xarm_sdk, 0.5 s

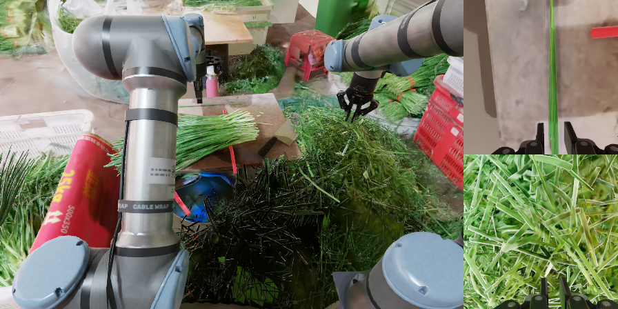R 570 -400 96, -1 0 -100, -57 -82 0, 15. L 789 140 35, 0 0 -100, -100 -8 0, 23. Camera -188 23 658, 72 -1 -69, -1 -100 0
right.set_servo_cartesian([570.4, -400.3, 95.9, 179.8, 0.4, -34.9])
right.set_gripper_position(146)
left.set_servo_cartesian([789.3, 140.0, 34.8, 179.9, 0.0, -85.2])
left.set_gripper_position(222)

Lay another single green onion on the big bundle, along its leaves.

right.set_servo_cartesian([570.3, -400.3, 95.8, 179.8, 0.4, -34.9])
right.set_gripper_position(143)
left.set_servo_cartesian([790.6, 124.4, 27.0, 179.9, 0.0, -84.6])
left.set_gripper_position(140)
